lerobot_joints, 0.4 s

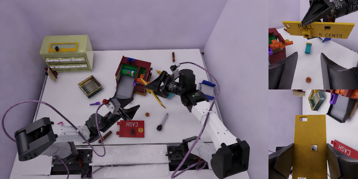R joints 14 62 48 -15 -36 52, 272 -112 243, 55 74 -40, 6 -51 -86, 62. L joints -64 78 20 73 -11 -6, 198 -27 236, 59 -77 26, -81 -57 15, 48. Camera -156 -6 958, 51 -3 -86, -4 -100 1
{"right_j1.pos": 13.5, "right_j2.pos": 62.2, "right_j3.pos": 48.4, "right_j4.pos": -15.1, "right_j5.pos": -35.9, "right_j6.pos": 51.9, "right_grip.pos": 71, "left_j1.pos": -63.8, "left_j2.pos": 78.0, "left_j3.pos": 19.9, "left_j4.pos": 73.1, "left_j5.pos": -10.9, "left_j6.pos": -5.8, "left_grip.pos": 55}

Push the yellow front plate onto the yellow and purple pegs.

{"right_j1.pos": 17.1, "right_j2.pos": 60.3, "right_j3.pos": 46.0, "right_j4.pos": -11.2, "right_j5.pos": -41.3, "right_j6.pos": 55.7, "right_grip.pos": 24, "left_j1.pos": -63.8, "left_j2.pos": 78.0, "left_j3.pos": 19.9, "left_j4.pos": 73.1, "left_j5.pos": -10.9, "left_j6.pos": -5.8, "left_grip.pos": 55}
